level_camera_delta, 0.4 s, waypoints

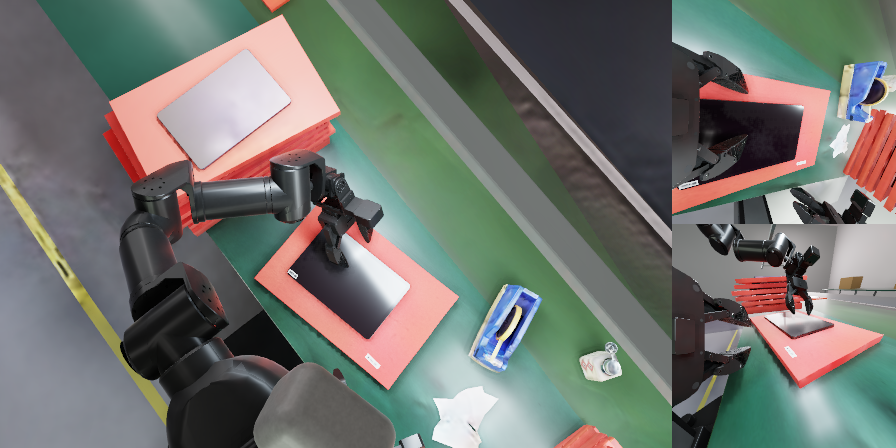R 7 1333 -77, -27 47 84, 14 88 -44, 40. L 54 1360 205, 32 80 -51, -62 -24 -75, 78. Camera 1395, 0 98 20, 100 0 0

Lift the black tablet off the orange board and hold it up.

R500500500500500500499 L481499479500501500499
